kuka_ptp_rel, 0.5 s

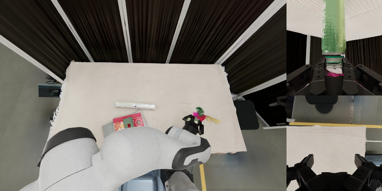R joints -11 3 -33 -112 2 115 -4, 414 -639 305, 0 0 -100, -100 -8 0, 85. L joints -23 27 -36 -123 150 137 -12, 396 -323 165, 71 -60 -36, 64 77 0, 29. Camera 259 -1 859, 34 3 -94, 8 -100 0

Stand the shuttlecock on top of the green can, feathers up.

R: GRIP(84.5)
L: PTP_REL {A1 0.05, A2 0.06, A3 0.00, A4 -0.09, A5 0.23, A6 -0.19, A7 -0.08}
L: GRIP(68.5)
